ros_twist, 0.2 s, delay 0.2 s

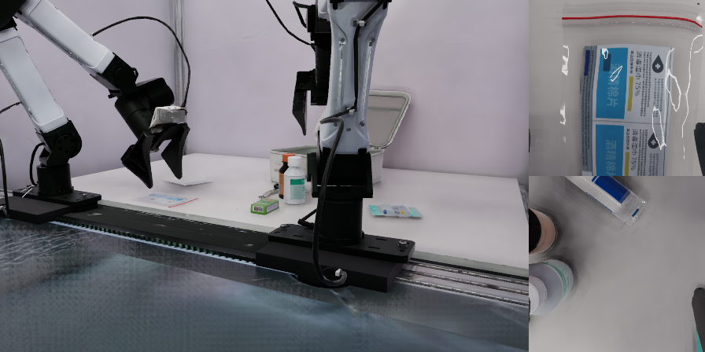R 287 -184 169, 68 24 -69, 33 -94 0, 85. L 157 145 54, 0 -68 -73, -100 4 -4, 85. Camera -570 -490 237, 87 46 -19, 47 -88 0

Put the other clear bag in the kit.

right_twist: {linear: {x: -0.016, y: -0.007, z: 0.001}, angular: {x: 0.02, y: -0.03, z: 0.03}}
right_gripper: {position: 0.086}
left_twist: {linear: {x: 0.002, y: -0.002, z: 0.003}, angular: {x: -0.01, y: -0.02, z: 0.00}}
left_gripper: {position: 0.086}
